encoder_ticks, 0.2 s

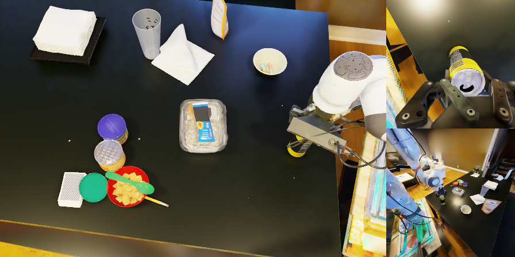R joints 12 -6 1 -170 -11 162 121, 308 69 122, -2 -6 -100, 99 -13 -1, 58. Camera 463 601 1011, 16 -43 -89, -93 -36 1
2181,1983,2058,119,1926,3890,3425,58

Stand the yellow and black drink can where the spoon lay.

2181,1983,2058,119,1926,3890,3425,88
